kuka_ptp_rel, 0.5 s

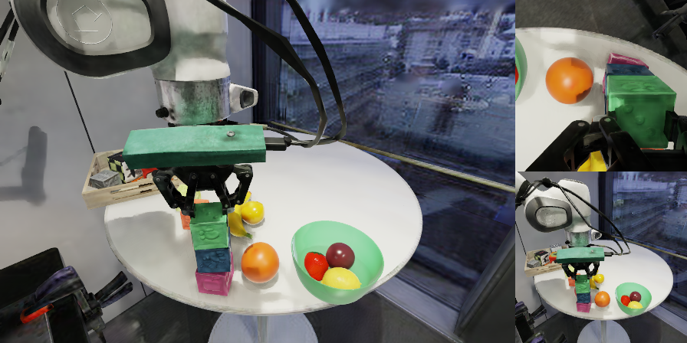R joints -11 -10 -9 -147 0 138 -70, 407 -147 145, -1 1 -100, -78 62 1, 45. Camera 253 -419 400, 60 63 -48, 72 -69 -1

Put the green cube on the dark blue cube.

PTP_REL {A1 -0.11, A2 -1.83, A3 0.45, A4 0.50, A5 -0.91, A6 -2.24, A7 1.52}
GRIP(80.3)
